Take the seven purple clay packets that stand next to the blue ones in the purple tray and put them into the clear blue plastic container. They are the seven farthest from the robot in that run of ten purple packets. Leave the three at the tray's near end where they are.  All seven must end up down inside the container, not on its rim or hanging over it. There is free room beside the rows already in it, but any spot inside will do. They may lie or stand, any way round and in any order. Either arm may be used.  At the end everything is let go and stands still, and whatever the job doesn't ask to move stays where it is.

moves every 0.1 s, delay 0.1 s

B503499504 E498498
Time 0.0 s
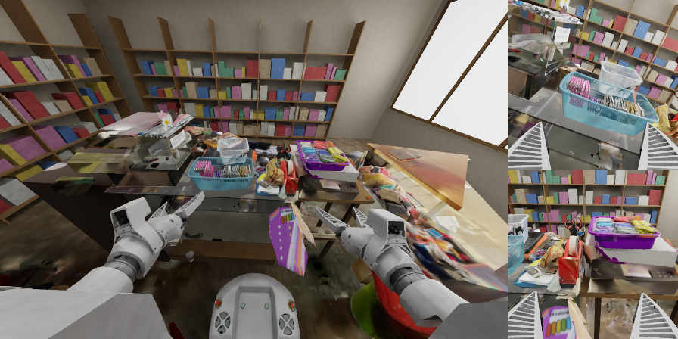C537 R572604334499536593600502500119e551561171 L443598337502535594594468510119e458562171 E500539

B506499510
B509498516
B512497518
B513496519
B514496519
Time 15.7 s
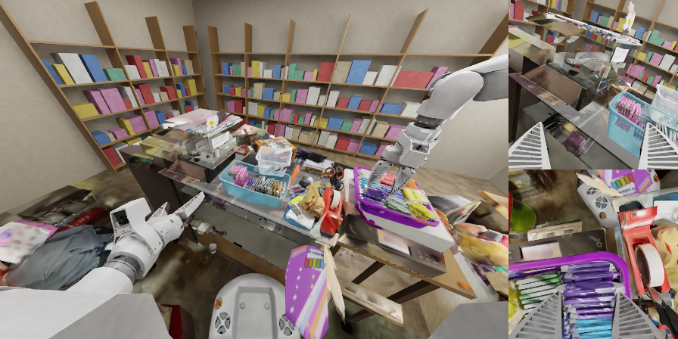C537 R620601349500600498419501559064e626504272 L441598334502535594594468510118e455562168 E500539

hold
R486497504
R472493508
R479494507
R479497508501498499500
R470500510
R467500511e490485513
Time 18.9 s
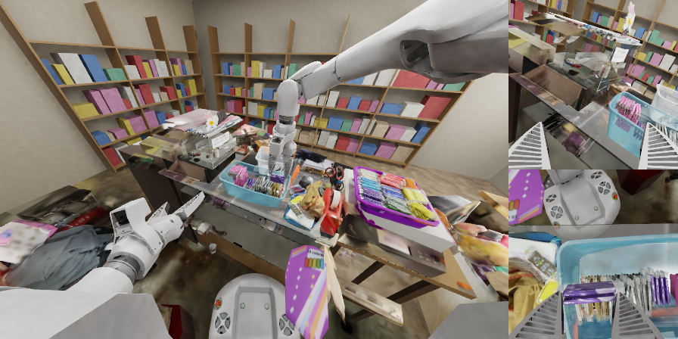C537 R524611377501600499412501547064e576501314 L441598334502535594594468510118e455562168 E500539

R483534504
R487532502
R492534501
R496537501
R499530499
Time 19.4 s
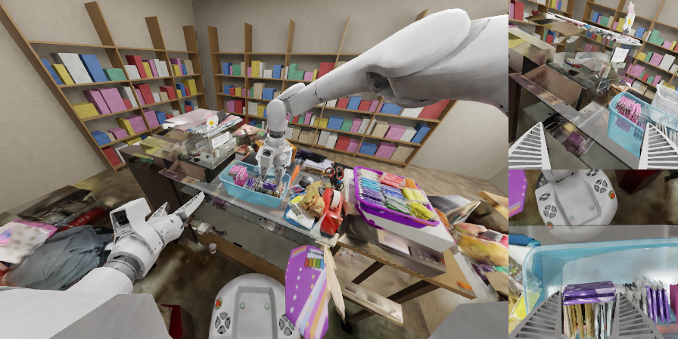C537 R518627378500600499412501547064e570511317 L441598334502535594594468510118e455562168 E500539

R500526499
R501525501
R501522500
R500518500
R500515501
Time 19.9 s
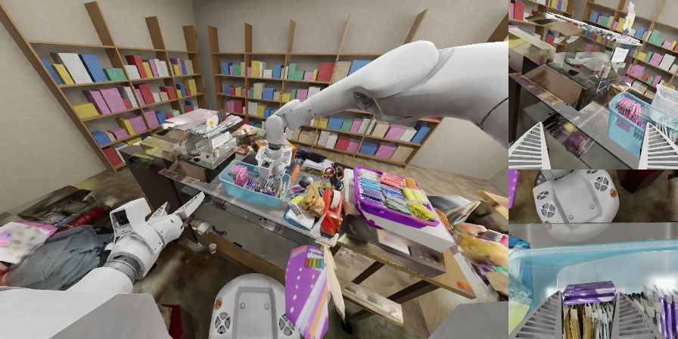C537 R518637378500600499412501547064e569517318 L441598334502535594594468510118e455562168 E500539

R500514501
R500512501
R500510501
R501508501
R501508500
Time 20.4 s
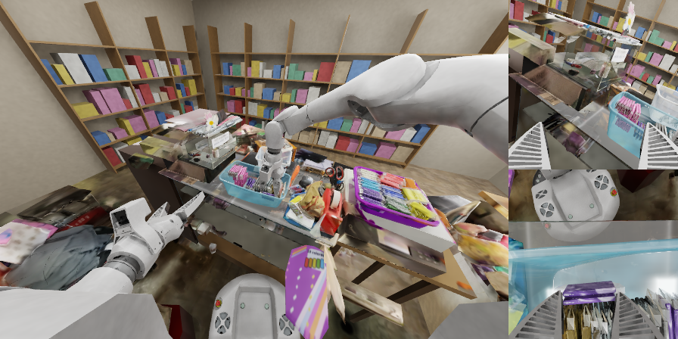C537 R518641378500600499412501547064e568520319 L441598334502535594594468510118e455562168 E500539

R500508500
R500508501
R500507501
R501505501
R501503501
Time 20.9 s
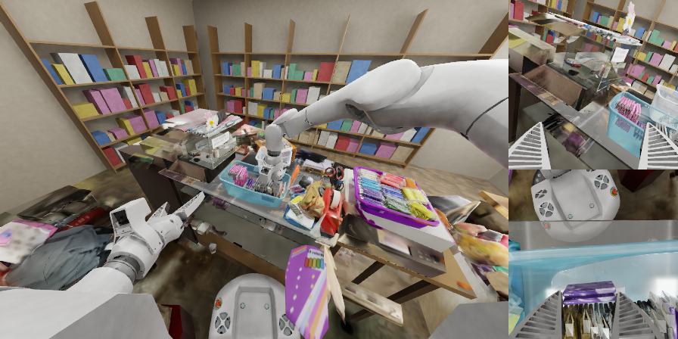C537 R518643378500600499412501547064e567522319 L441598334502535594594468510118e455562168 E500539

R500503501
R500503501
R500503501
hold
hold
hold
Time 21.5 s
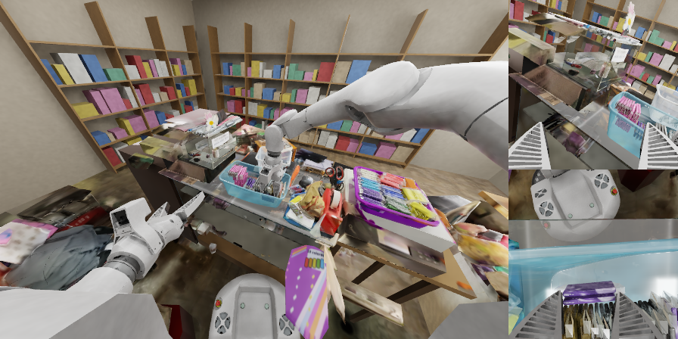C537 R518644378500600499412501547064e567522319 L441598334502535594594468510118e455562168 E500539

hold
R500500500500499500518
R500500500500499500518
R500500499500500500510
hold
hold
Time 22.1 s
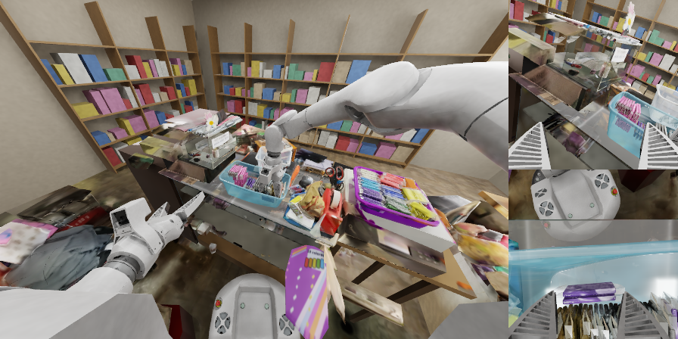C537 R518644378501600499411501546080e567522319 L441598334502535594594468510118e455562168 E500539

R501499502
R500490502
R500482500
R500471499
R499464500
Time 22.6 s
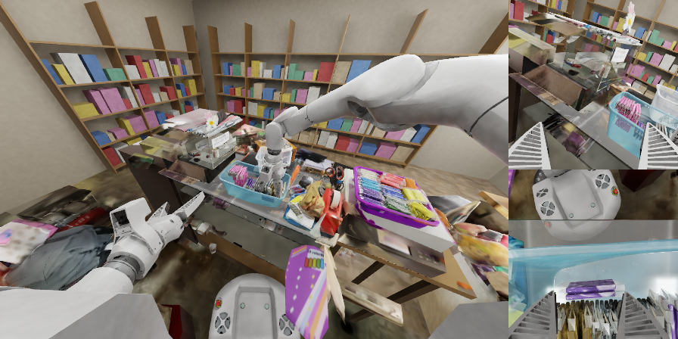C537 R519638378501600499411502546080e569518318 L441598334502535594594468510118e455562168 E500539

R498454502
R498447501
R505444500
R512445499
R521460498e520477491
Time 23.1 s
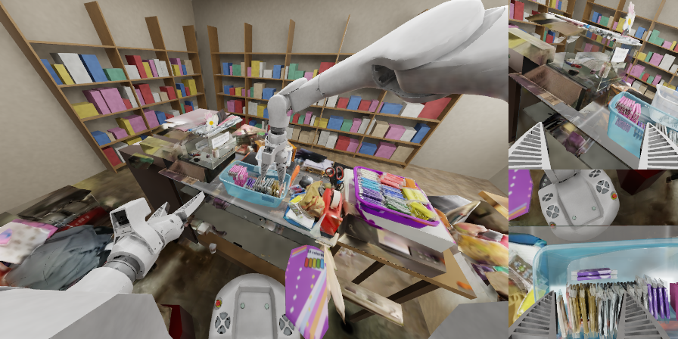C537 R522614377501600499411502546080e573505316 L441598334502535594594468510118e455562168 E500539

R527474497
R531482496
R534488496500500500491
R535493495500500500491
R535495495500501500495
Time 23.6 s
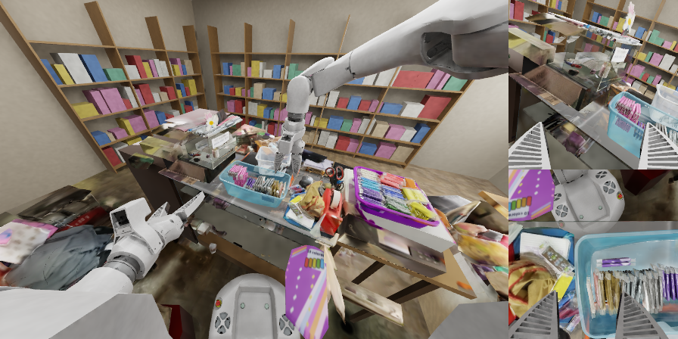C537 R537606375501600499411502546071e585497311 L441598334502535594594468510118e455562168 E500539

R534495495
R534495495
R534495495
R535496495e518492487
R535496495e518493487
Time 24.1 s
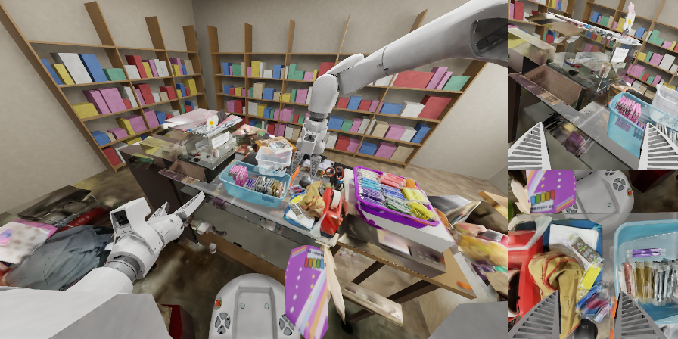C537 R556606372501600498412502547071e595495304 L441598334502535594594468510118e455562168 E500539

R533494496
R533495495
R534496495
R534496495
R534496495
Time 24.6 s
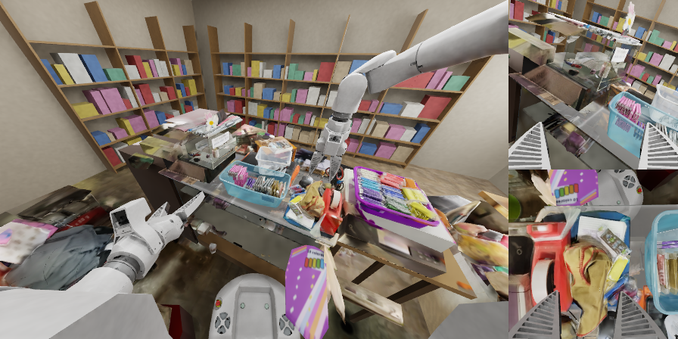C537 R574604369501600498412502547071e604494298 L441598334502535594594468510118e455562168 E500539

R535496496
R534496496
R534496496500501501500
R535496496
R536497495
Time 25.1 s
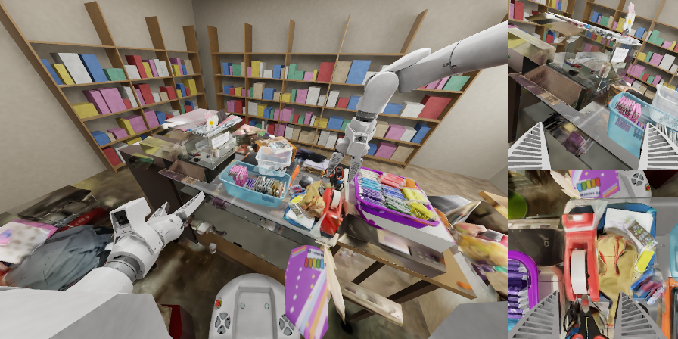C537 R592603366501600498412502547071e611496293 L441598334502535594594468510118e455562168 E500539

R535497495
R535496495
R535497495
R535502494e511516493
R533507493500501500500e510519495
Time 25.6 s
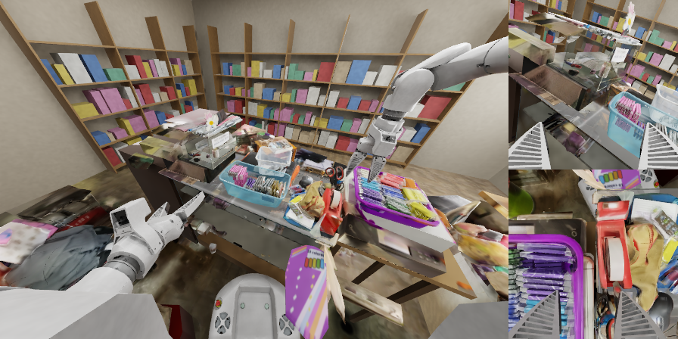C537 R610601364501600499412501547071e616500289 L441598334502535594594468510118e455562168 E500539

R528508493
R521510494
R515512496
R512512497
R509510498
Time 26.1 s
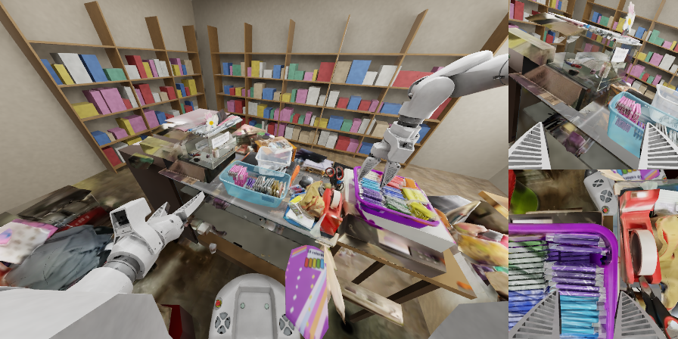C537 R621605361501600499412502548071e618506288 L441598334502535594594468510118e455562168 E500539

R506509498
R504508498
R502507498
R501506499
R501506500
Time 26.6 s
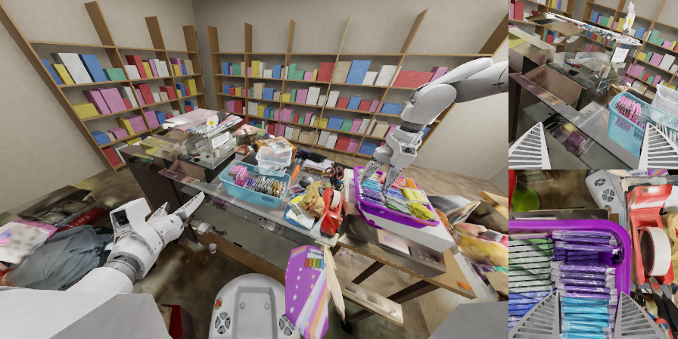C537 R624609360501600499412502548071e619509288 L441598334502535594594468510118e455562168 E500539

R502506500
R502505499
R501504499
R500503500
hold
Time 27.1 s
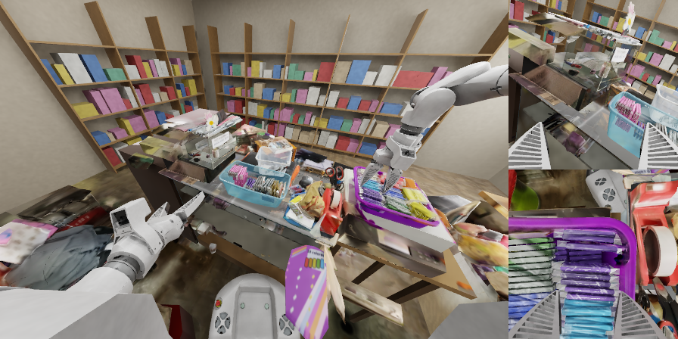C537 R625611360501600499412502548071e619510288 L441598334502535594594468510118e455562168 E500539

hold
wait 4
R500502500
R500505500
R500506499
R499505500
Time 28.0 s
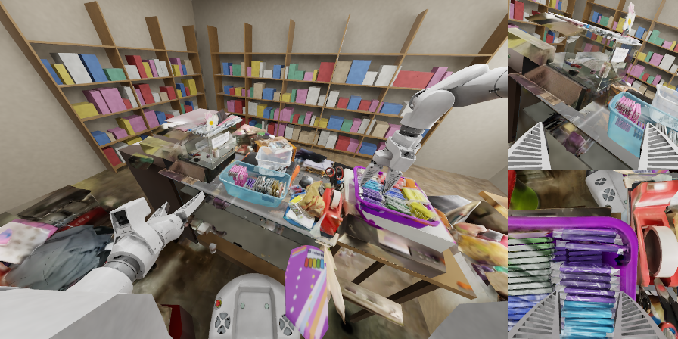C537 R625612360501600499412502548071e619511288 L441598334502535594594468510118e455562168 E500539

R500505500
R501506499
R501504499500501500495
R500501500500501501495
R499501501500500501492
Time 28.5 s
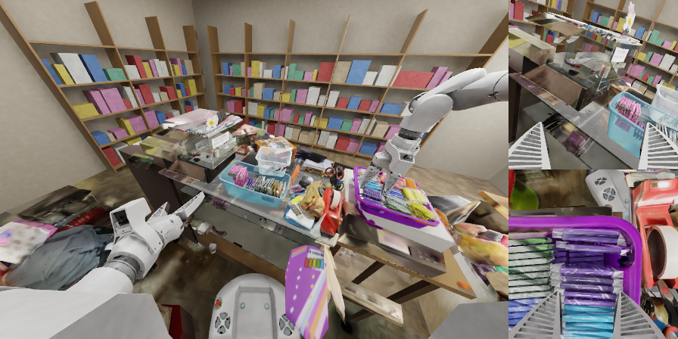C537 R626614360501600499412501548066e619512287 L441598334502535594594468510118e455562168 E500539

R498501501500500500492
R499501500500500500495
R499500500500500500495
R499497500500500500506
R499493500
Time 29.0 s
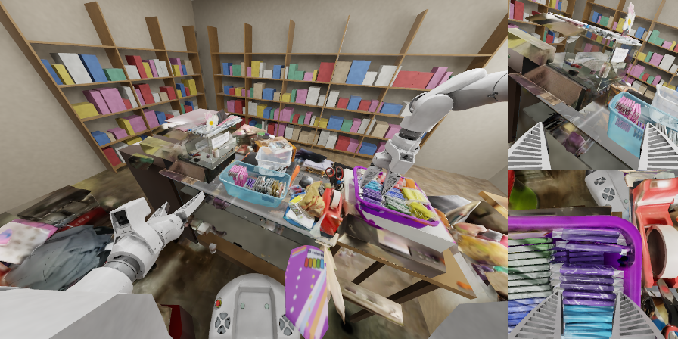C537 R625614360501600499412501548065e619511287 L441598334502535594594468510118e455562168 E500539

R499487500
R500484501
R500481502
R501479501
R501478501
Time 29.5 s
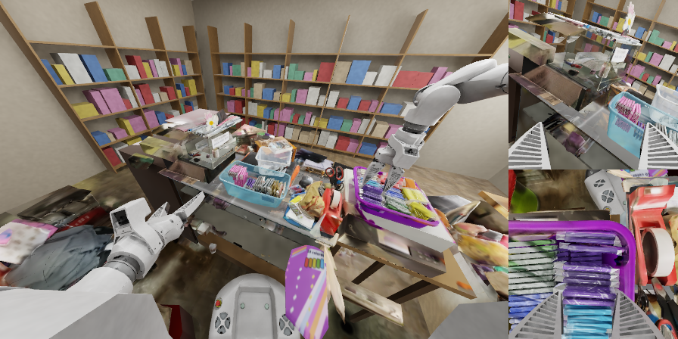C537 R625607360500600499412501548065e619509287 L441598334502535594594468510118e455562168 E500539

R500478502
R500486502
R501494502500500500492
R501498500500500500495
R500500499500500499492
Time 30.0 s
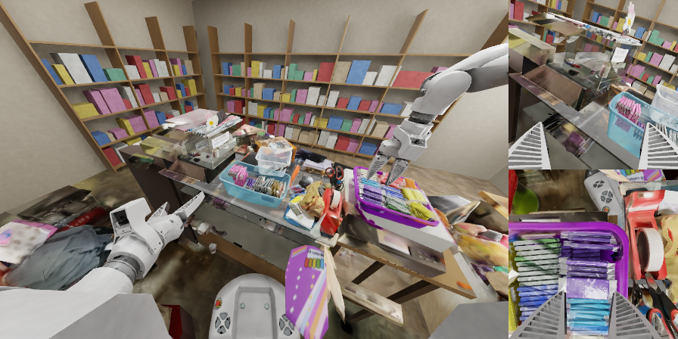C537 R625601360500600499412500548053e618507288 L441598334502535594594468510118e455562168 E500539

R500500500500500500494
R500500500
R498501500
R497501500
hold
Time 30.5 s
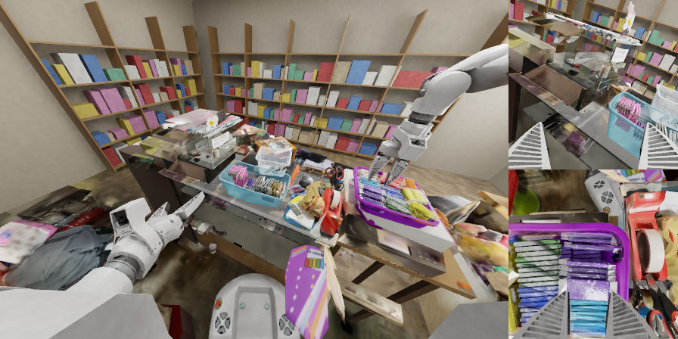C537 R625602360500600499412501548048e619506287 L441598334502535594594468510118e455562168 E500539

hold
hold
hold
hold
hold
R501507501500501500523
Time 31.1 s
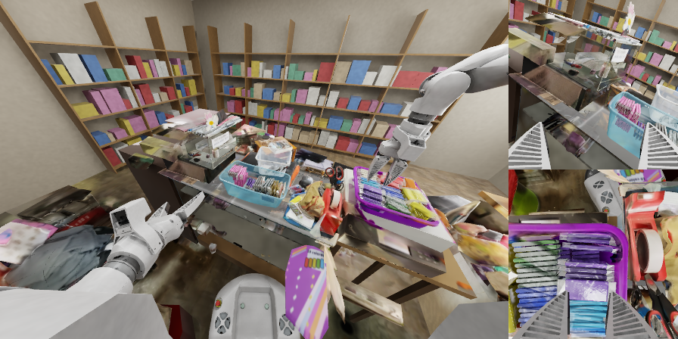C537 R624601360500600499412500548048e619507287 L441598334502535594594468510118e455562168 E500539

R502512501500501500523
R501514500500501500512
R500509500
R499507500
R500508501
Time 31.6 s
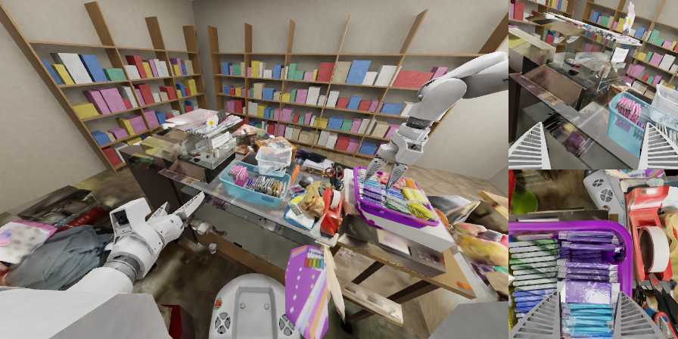C537 R625605360500600499413501550069e619508287 L441598334502535594594468510118e455562168 E500539

R500508500499501500500
R500507500
R500507500
R501507500
R501507501
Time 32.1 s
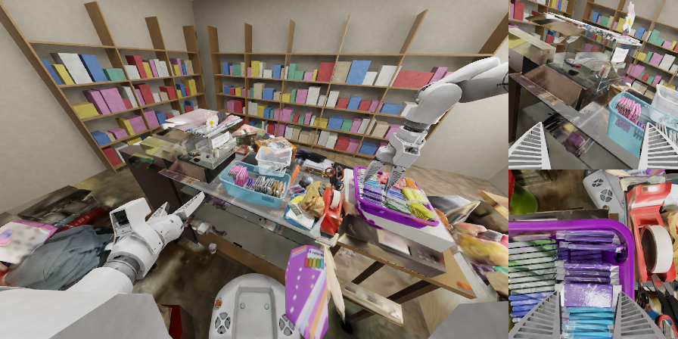C537 R625608360500600499414501551069e619509287 L441598334502535594594468510118e455562168 E500539

R500505501
R499503500
hold
hold
hold
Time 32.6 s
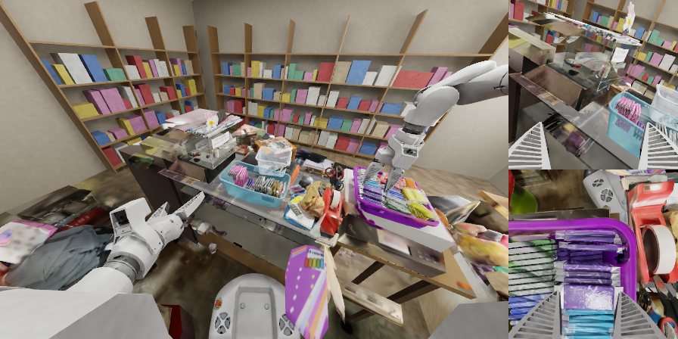C537 R625609360500600499414501551069e619510288 L441598334502535594594468510118e455562168 E500539

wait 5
R501503501500501500500
R502505501
R501506501
R501506500
R501505500
R500504500
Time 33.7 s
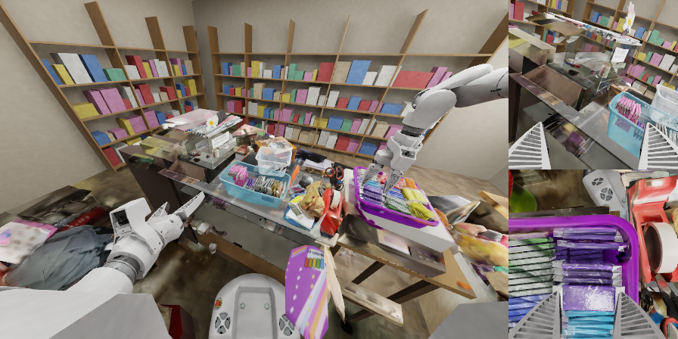C537 R626612360500600499414501551069e619511288 L441598334502535594594468510118e455562168 E500539

R500503500500501500495
R500501500500501500495
R500500499500500500492
R501500499500500500492
R501500500500500500495
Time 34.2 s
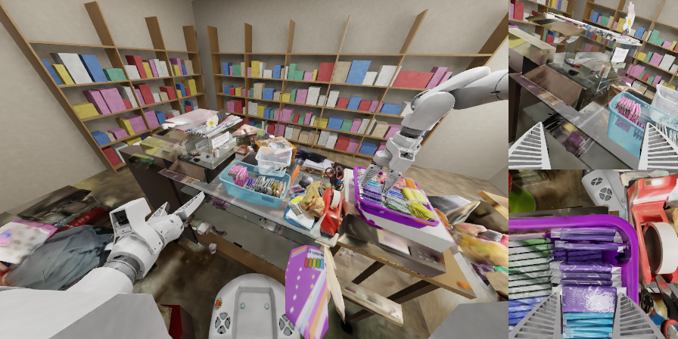C537 R625613360500600499414500552067e619511287 L441598334502535594594468510118e455562168 E500539

R501500500500500499495
R501496500500500499506
R502493499
R501487500
R501483500
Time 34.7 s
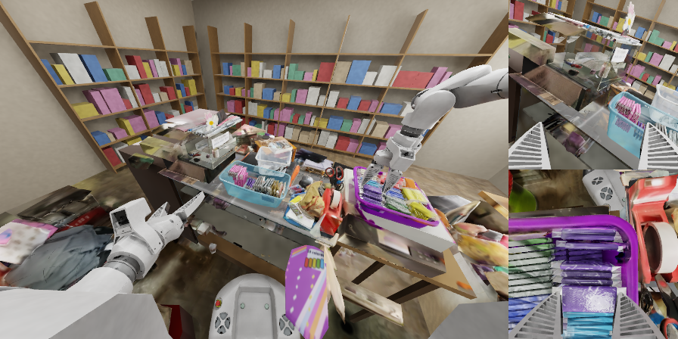C537 R626611360500600499414501552067e619510287 L441598334502535594594468510118e455562168 E500539

R501480501
R501479500
R501478501
R501478501
R501486501
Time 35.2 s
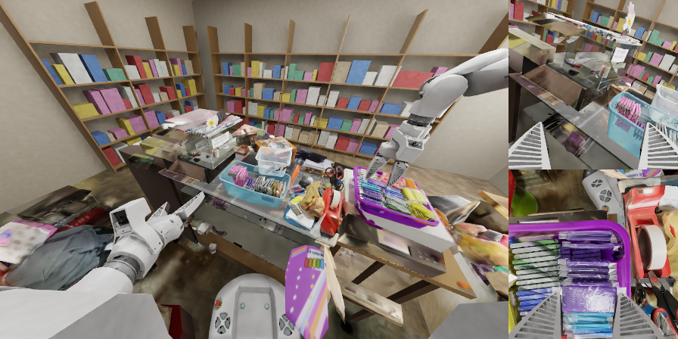C537 R625601360500600499414501552067e619507287 L441598334502535594594468510118e455562168 E500539

R501494501
R501498500
R501498500
R501498500
R501498499
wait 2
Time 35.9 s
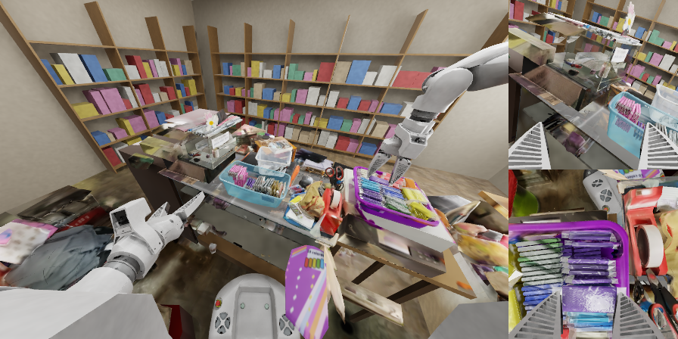C537 R626600361501600499414501552067e618505287 L441598334502535594594468510118e455562168 E500539

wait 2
R486497502
R471493504
R464493508
R465496508
R471499506500499500500
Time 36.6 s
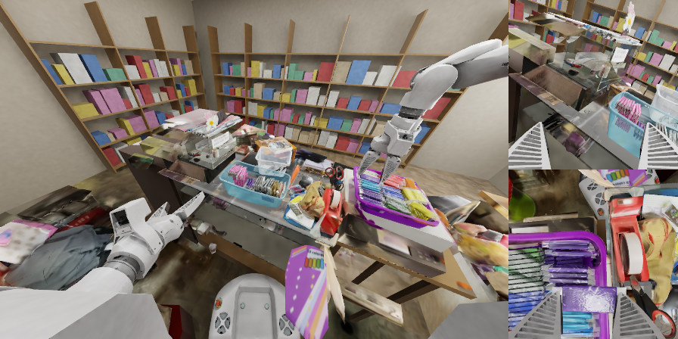C537 R613598362500600499414501552067e617501287 L441598334502535594594468510118e455562168 E500539

R471500505
R467502506500498500500
R466502506
R464502507
R463502508501498500500
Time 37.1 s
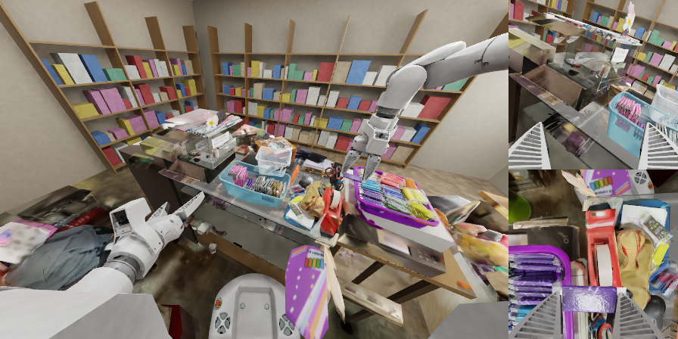C537 R597599364500600498413501550067e614497289 L441598334502535594594468510118e455562168 E500539

R465501507
R464502507
R463503507500498500500
R464504506
R464505505
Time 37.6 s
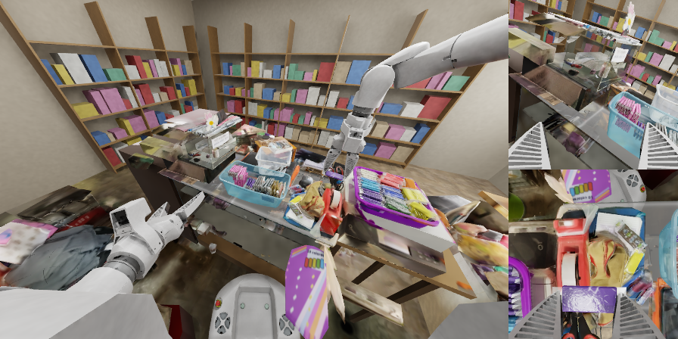C537 R579600367500600499412501547067e608494294 L441598334502535594594468510118e455562168 E500539

R464505505500499500500
R465506505
R465506505500498500500e480494513
R463506505e478495514
R466505505500498499500
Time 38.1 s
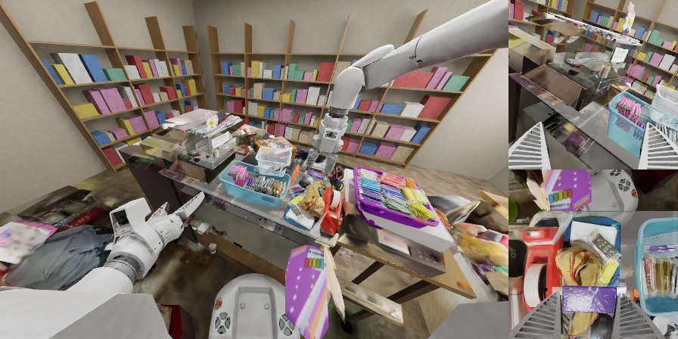C537 R562601370500600499411501546067e599492301 L441598334502535594594468510118e455562168 E500539

R465504506
R464505505500498500500
R466506505
R466506505
R464505506500499500500
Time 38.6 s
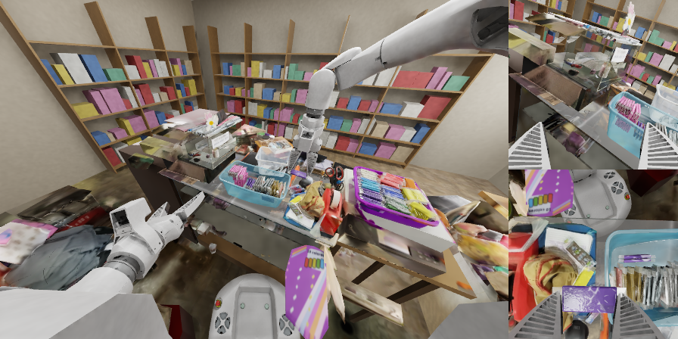C537 R544602373500600499410501543067e589493307 L441598334502535594594468510118e455562168 E500539

R465505505
R465506504500498500500
R464506505
R465506505
R465507504500499499500
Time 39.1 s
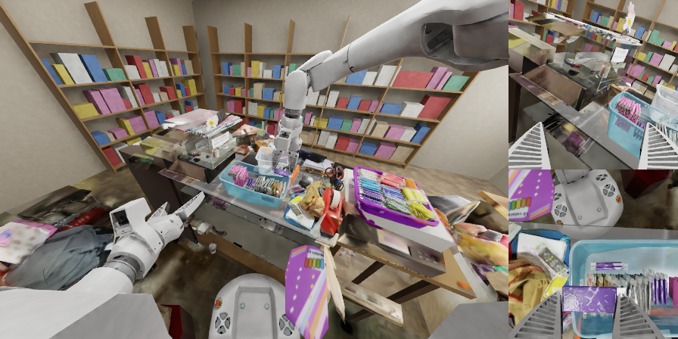C537 R526604376500600499409500541067e578496312 L441598334502535594594468510118e455562168 E500539

R464507504499498499500
R464507504
R466513503500498501500e471514507
R466518503e470517506
R469517503
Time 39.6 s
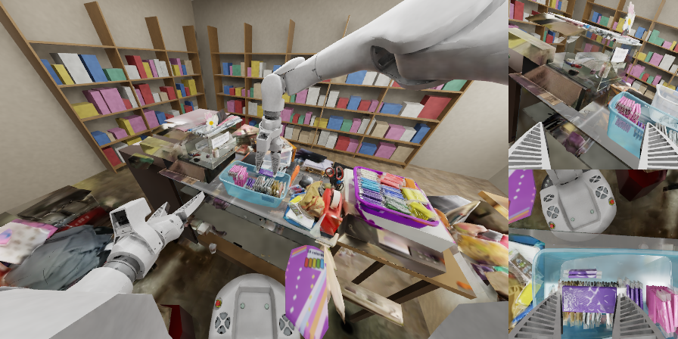C537 R510607378500600500408500539067e565504316 L441598334502535594594468510118e455562168 E500539

R474524501499499500500
R478532501
R482531499
R489533498500498500500
R494537500
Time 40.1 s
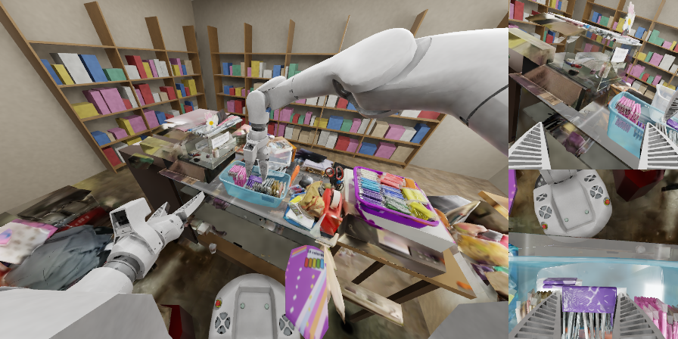C537 R500620379500600499407500538067e555516318 L441598334502535594594468510118e455562168 E500539

R498533500
R498534499
R499537499
R499530498
R499526498
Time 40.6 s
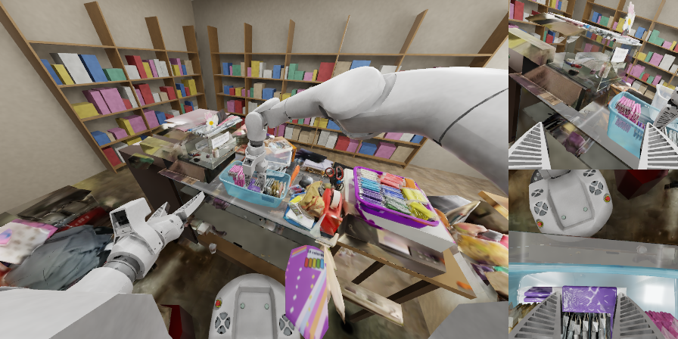C537 R500635379500600499407500538067e553526318 L441598334502535594594468510118e455562168 E500539

R499525499
R499522498
R499518499
R500516500e494520497
R500514499
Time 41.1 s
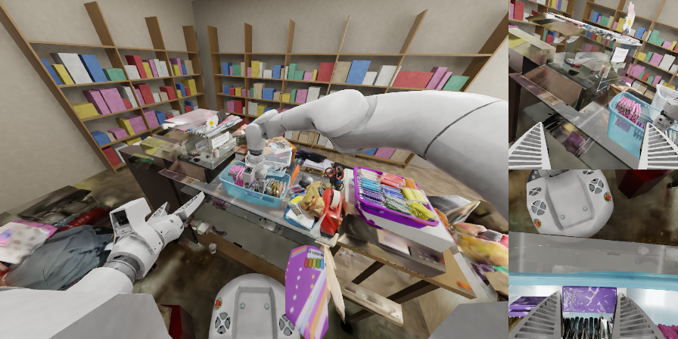C537 R499644380500600500407500537067e551534317 L441598334502535594594468510118e455562168 E500539

R501512498
R501509500
R499508499
R499508498
R499508499e494513496
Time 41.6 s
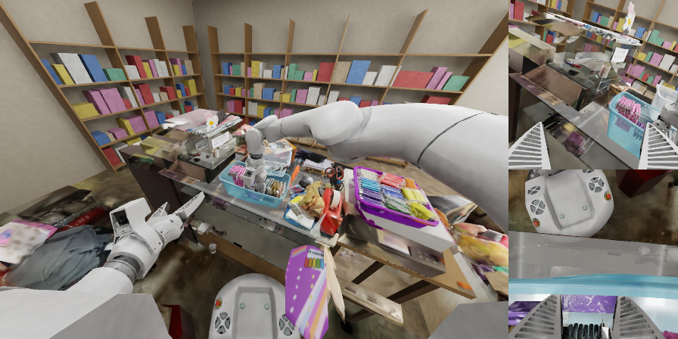C537 R500648379500600499407500538067e550538317 L441598334502535594594468510118e455562168 E500539

R499508500e493514496
R502509498
R502505498
R500503499e496504498
R500502501e495504498
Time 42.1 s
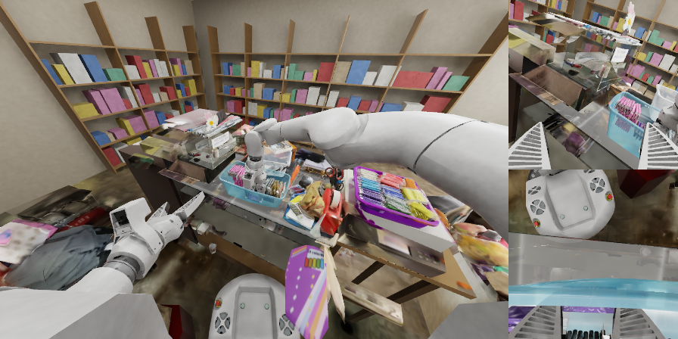C537 R499649379500600499407500537067e549541316 L441598334502535594594468510118e455562168 E500539

R501503500
R501503500e496502499
hold
R497500500
R498500500
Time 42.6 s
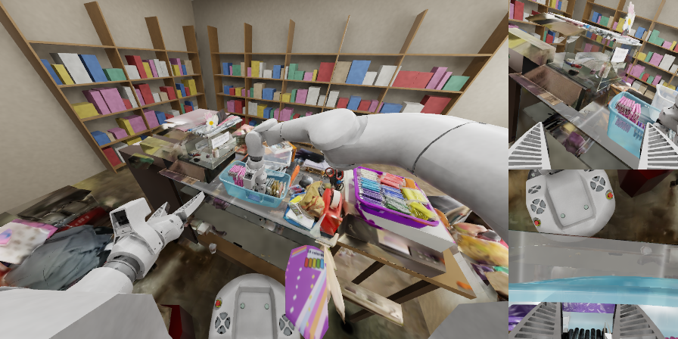C537 R500650379500600499407501538067e549542316 L441598334502535594594468510118e455562168 E500539

hold
hold
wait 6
R499500499499500500515e497504499
R499500499499500500515e497504499
R497500499500500500509
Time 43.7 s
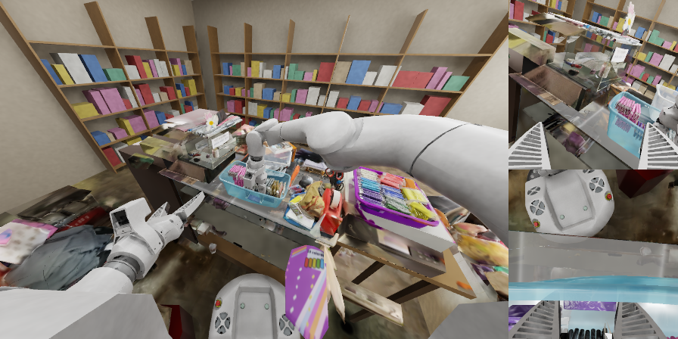C537 R500650379500600498407501538079e548543315 L441598334502535594594468510118e455562168 E500539

R499499501
R501497504
R501498503
R500491500
R500482500
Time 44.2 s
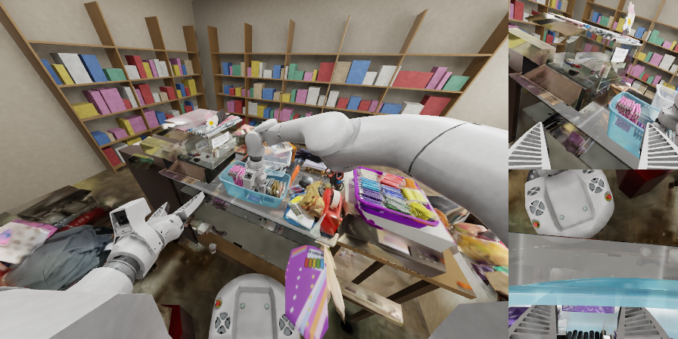C537 R499649378500600498407501538079e549540316 L441598334502535594594468510118e455562168 E500539

R501471503
R502464504e514474506
R502454503e515471505
R507450503
R506446504
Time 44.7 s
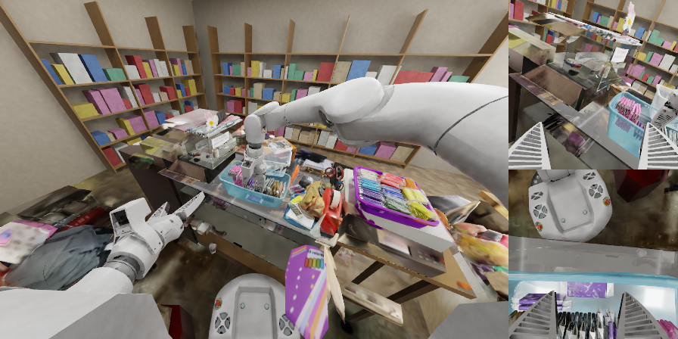C537 R499630379500600498407501537079e555526318 L441598334502535594594468510118e455562168 E500539

R504445502
R517450499500507500500
R529455497499512500500
R537471497499514500500
R539486497499515501500
